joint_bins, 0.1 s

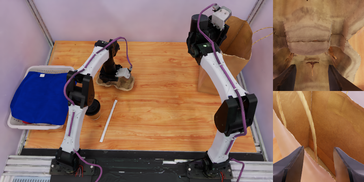R joints 15 106 103 -14 67 13, 497 -334 348, 60 -79 -11, -79 -61 5, 39. L joints -17 141 130 -79 4 87, 462 193 44, -3 -6 -100, -97 22 2, 39. Camera -162 11 959, 51 2 -86, 2 -100 0

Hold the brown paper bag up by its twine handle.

127 129 128 129 127 128 120 128 127 125 130 128 128 119
